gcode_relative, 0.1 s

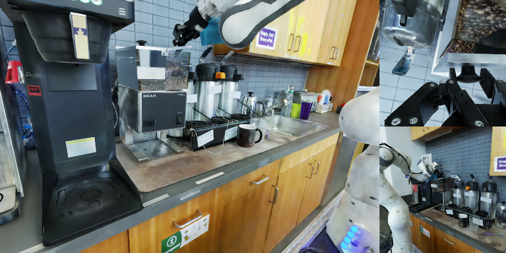R 608 164 456, 90 -2 -43, -6 98 -18, 36. Camera -27 610 350, 75 -60 -28, -62 -78 4

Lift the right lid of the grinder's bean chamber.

G91 G1 X0.1 Y-0.6 Z-1.7 A1.3 B0.0 C0.0 S0.0
